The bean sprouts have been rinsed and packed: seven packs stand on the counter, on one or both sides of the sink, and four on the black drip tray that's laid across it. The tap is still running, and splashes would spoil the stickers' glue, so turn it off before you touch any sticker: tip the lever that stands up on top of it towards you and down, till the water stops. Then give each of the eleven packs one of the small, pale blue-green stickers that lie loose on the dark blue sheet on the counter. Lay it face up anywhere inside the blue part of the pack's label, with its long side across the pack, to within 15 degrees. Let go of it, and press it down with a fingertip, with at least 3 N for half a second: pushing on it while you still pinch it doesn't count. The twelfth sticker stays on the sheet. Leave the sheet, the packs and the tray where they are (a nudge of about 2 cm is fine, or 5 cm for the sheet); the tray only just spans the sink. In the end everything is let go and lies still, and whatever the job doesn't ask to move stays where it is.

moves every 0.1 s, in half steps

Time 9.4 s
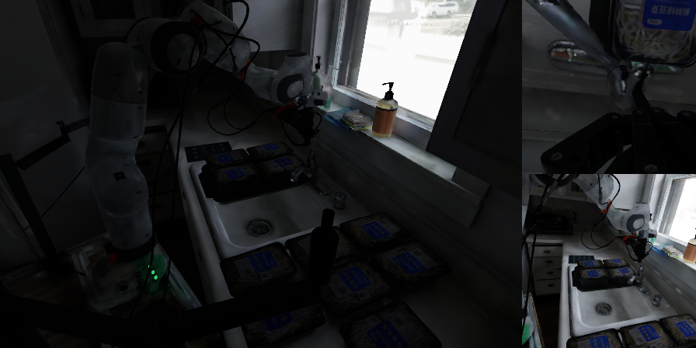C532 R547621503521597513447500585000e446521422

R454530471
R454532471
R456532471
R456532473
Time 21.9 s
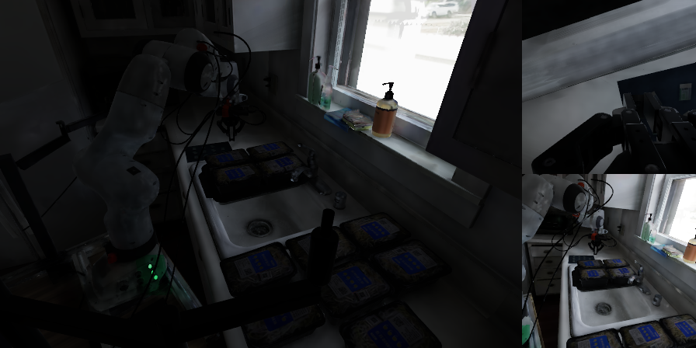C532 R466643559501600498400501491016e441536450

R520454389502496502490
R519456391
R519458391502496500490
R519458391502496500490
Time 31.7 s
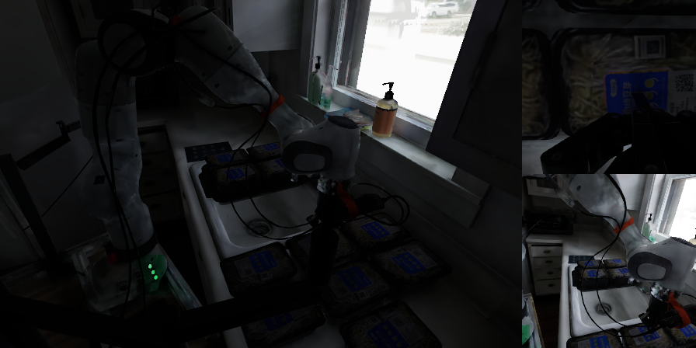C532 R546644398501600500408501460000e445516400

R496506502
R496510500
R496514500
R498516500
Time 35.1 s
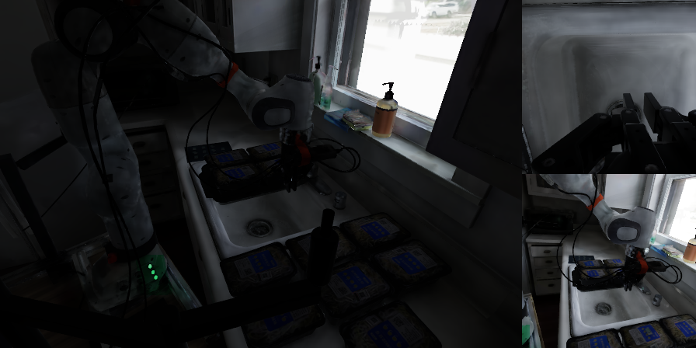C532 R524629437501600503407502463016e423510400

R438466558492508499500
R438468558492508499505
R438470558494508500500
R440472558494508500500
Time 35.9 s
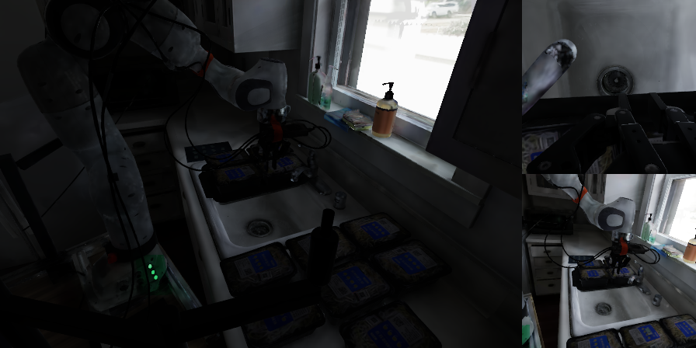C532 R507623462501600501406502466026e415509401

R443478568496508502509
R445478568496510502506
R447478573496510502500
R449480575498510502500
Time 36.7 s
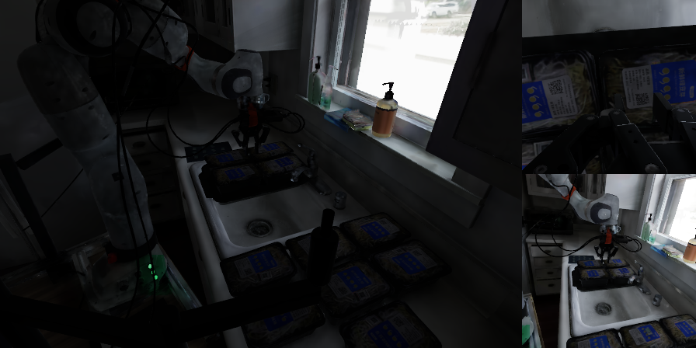C532 R491621485502600501405503468034e414509403

R456500583496508504500
R456502583496510504500
R458504583496510504500
R458508583496510502500
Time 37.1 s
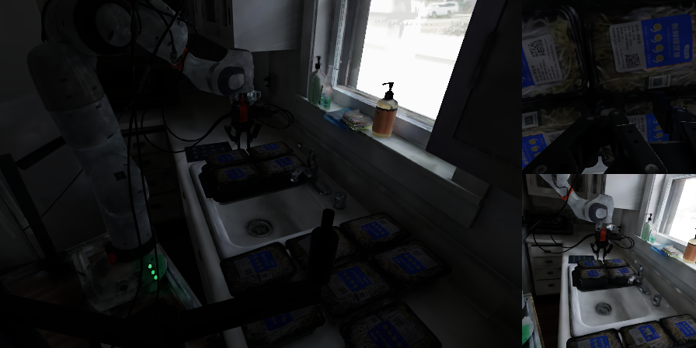C532 R483622497501600502405502470034e416510407

R460510584496508502500
R462512584496508502500
R466516584494508500500
R468520586494508498500
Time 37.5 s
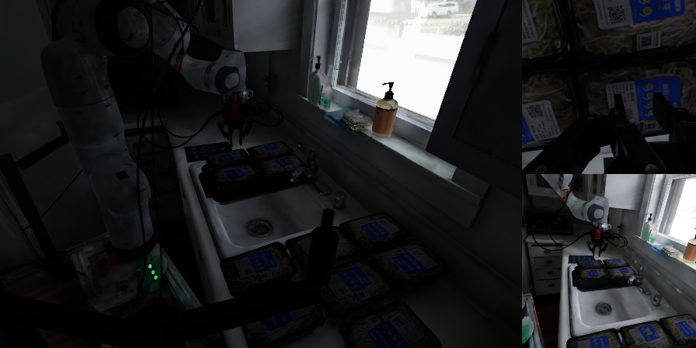C532 R474624509499600502404500472034e420511412

R470522584494508498500
R470524586496508498500
R472526588496508496500
R474528586496508496500
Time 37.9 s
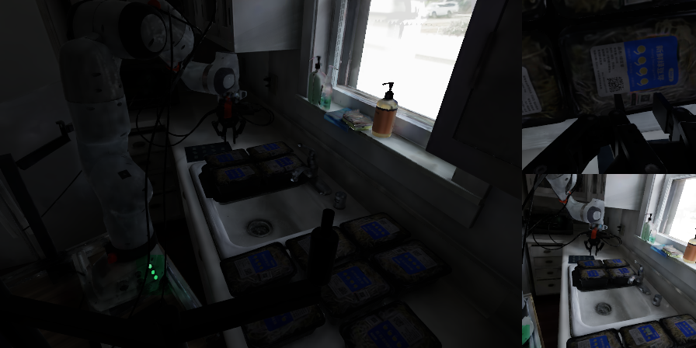C532 R467628520499600501404499473034e425513419

R474532588496508496500
R472534588496508496500
R474536588496506496500
R474538588496506496500
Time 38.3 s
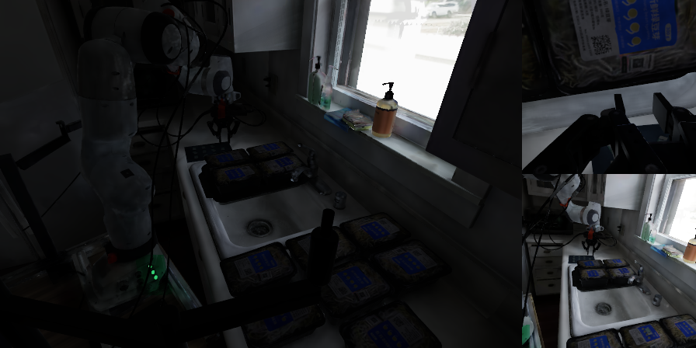C532 R460633531498600500403499475034e429517427

R474540588498508496500
R476542587498508496500
R474546586498508494500
R474548586498508494500
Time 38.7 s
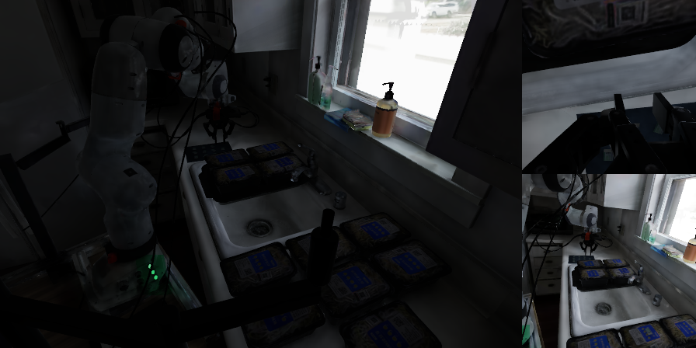C532 R453639542498600500403498476034e433522436

R476550587498508494500
R478554585496508494500
R480558583496508494500
R485560577496508494500
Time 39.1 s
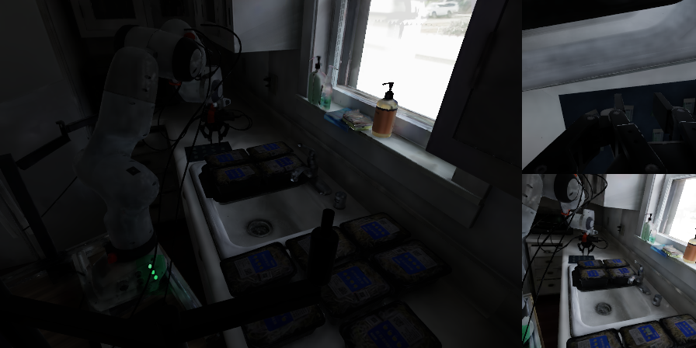C532 R447646552498600501403498477034e435528444

R498544558496508494500
R505542548496508494500
R509538541499508492500
R510536537497506492500
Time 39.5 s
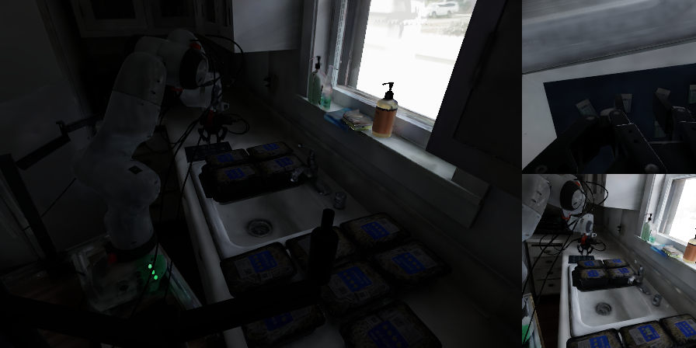C532 R443653559496600500402497479034e437535451

R508534535497506492500
R512524527499506492500
R515522521499506490500
R519520517499506490500
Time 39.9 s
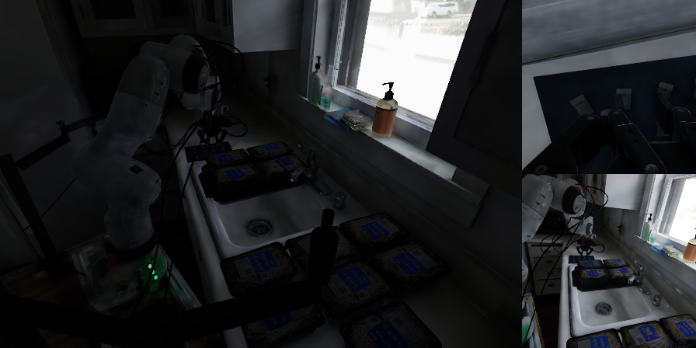C532 R442657562496600500402496479034e437539454

R517520515499506490500
R517522515499506490500
R517522515499504490500
R517524515499504490500
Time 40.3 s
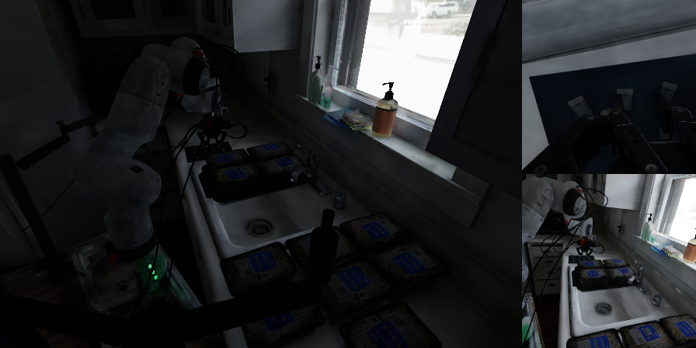C532 R441660562496600500402496480034e437540455

R517518513499504490500
R519512511499504490500
R519508509499504490500
R519504509499506490500
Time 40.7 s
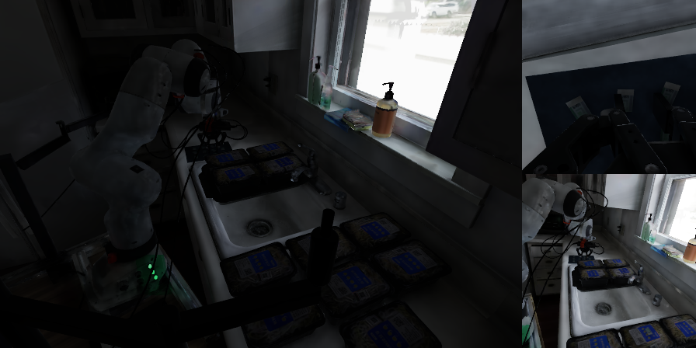C532 R441661563496600500402497480034e437541456

R519504509499506492500
R519504509499504492500
R516504507499504492500
R510504503498502496500
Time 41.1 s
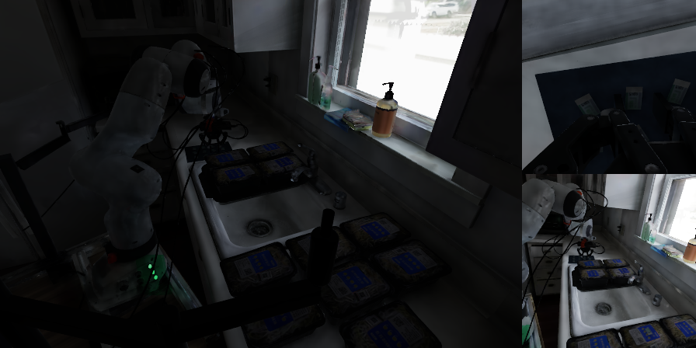C532 R443662564500600500402500481034e437542457

R504502500
hold
R502498496
R500498494
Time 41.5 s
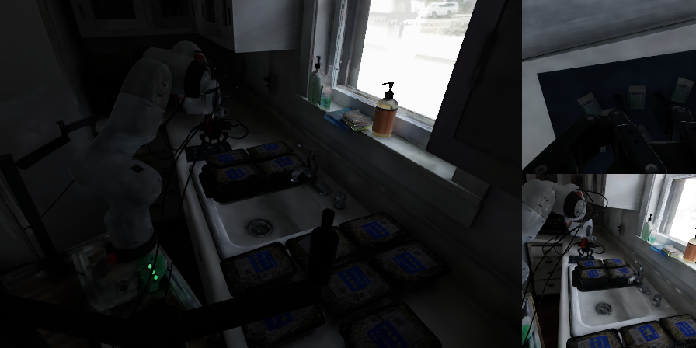C532 R444662565500600500402500482034e437543458

R500498496
R498498496
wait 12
R498504500500504500500
R500512502500508500500
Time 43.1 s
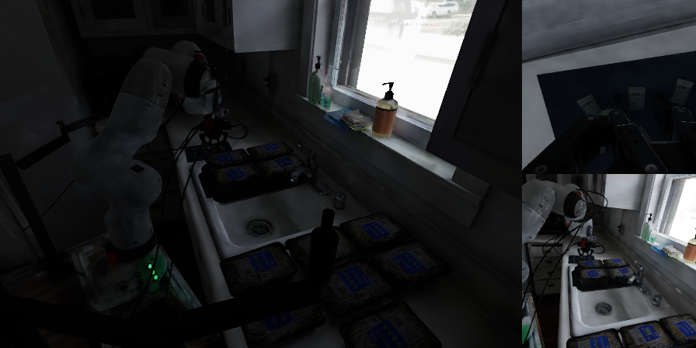C532 R444662564500600499402500482034e437543458

R500516502500508500500
R500520502500506500500
R500524502
R500524502
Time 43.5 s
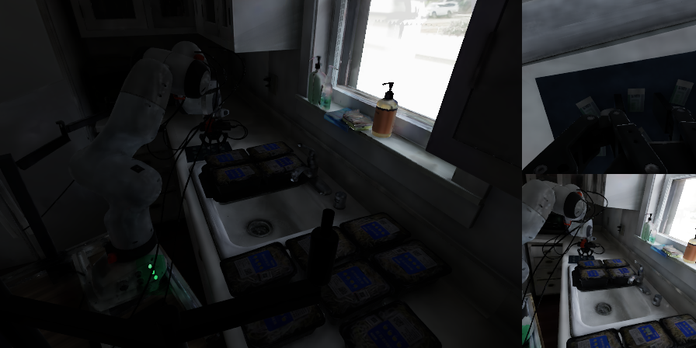C532 R443663564500600499401500484034e437543458

R500524504
R502522506
R502522506
R502524504
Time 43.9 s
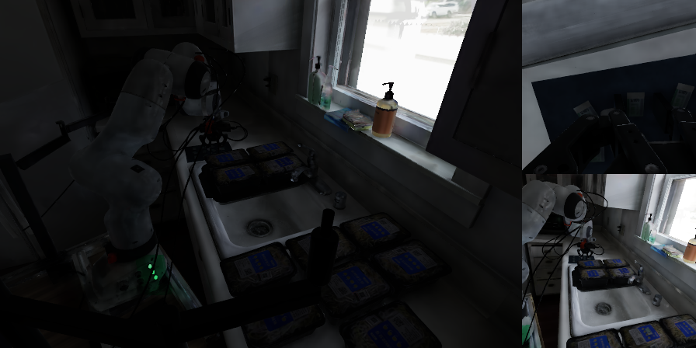C532 R443664563500600498401499484034e437544458

R502526504500504498500
R502526504
R504524506
R504520506
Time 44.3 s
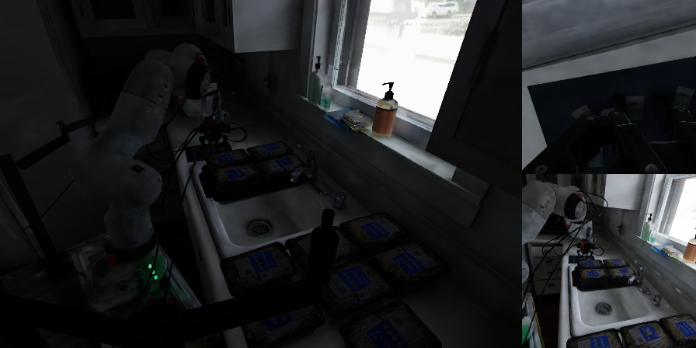C532 R443665563499600498401499484034e437544458

R506520506502502498466
R506518506502502498466
R504504506502502498470
R504490506504502498481
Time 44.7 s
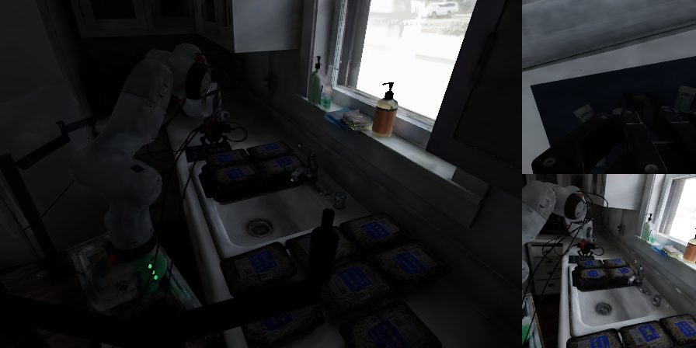C532 R443665563500600498401499484016e437544458

R506468498504502498484
R509448493502500498484
R514428475502500498484
R519416455500498500490
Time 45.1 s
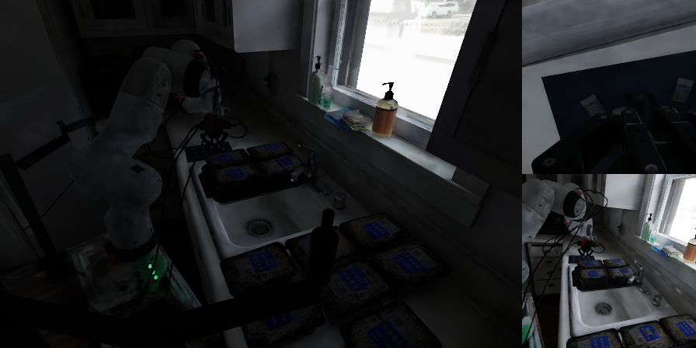C532 R445659564501600499401501484016e437541456

R525404424
R529396400500494504490
R530398378500494504490
R531400364500494504490
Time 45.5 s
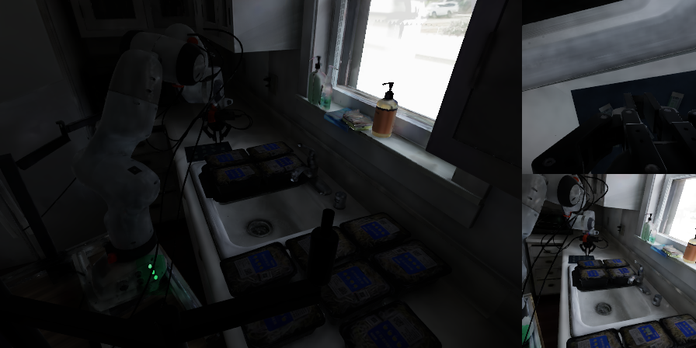C532 R450647556502600500401501483016e436532448

R527418366500494502490
R521432373500494502490
R516444385500494502490
R513452391500494502490
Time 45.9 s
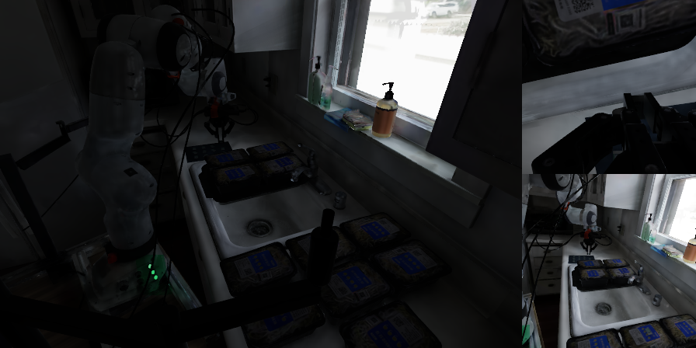C532 R456636540502600499402502482016e432521434

R515456395502494502490
R517456397502494504490
R519458395502496502490
R519460395
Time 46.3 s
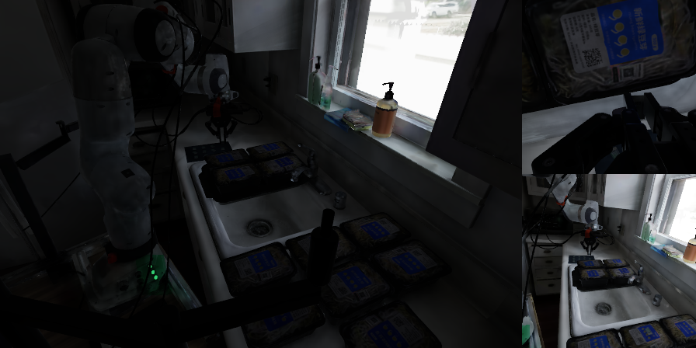C532 R460630525501600498402501480016e425514423

R519462395502496502490
R519464393504494502490
R521466393504494502490
R523468395504496502490
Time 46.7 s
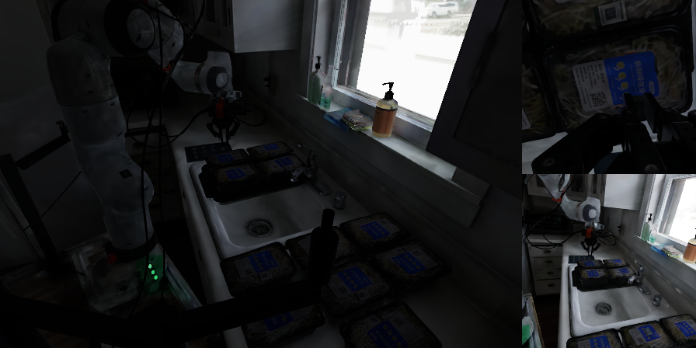C532 R463627513501600498402501478016e419511414

R521470395
R521472395504496500490
R521474397504494500490
R519478397504494500490
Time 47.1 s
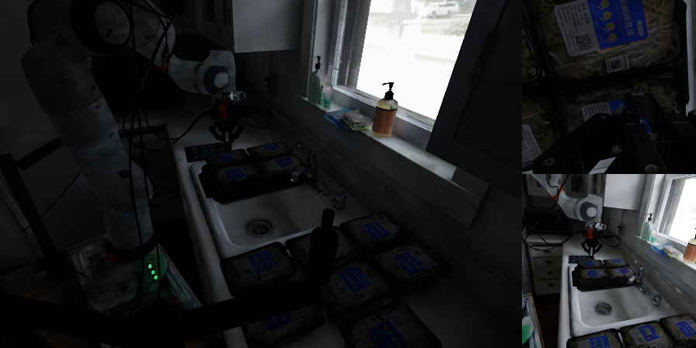C532 R468623499501600497403501477016e412509406

R519480397504494502490
R519482399506496502490
R519482401506496502490
R519484401506496502490
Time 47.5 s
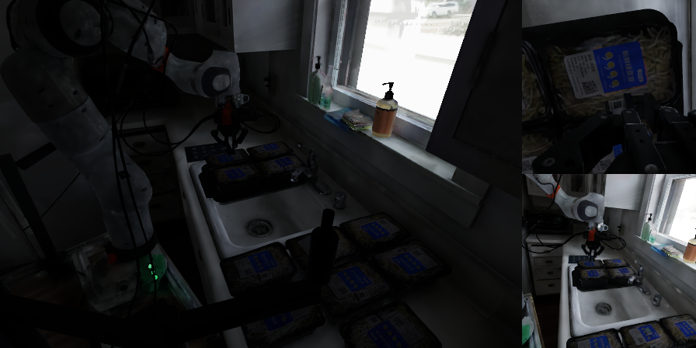C532 R473622482501600497403500476016e405509397

R519486403506496500490
R519488403506494500490
R519490403506494500490
R521490403506494500490
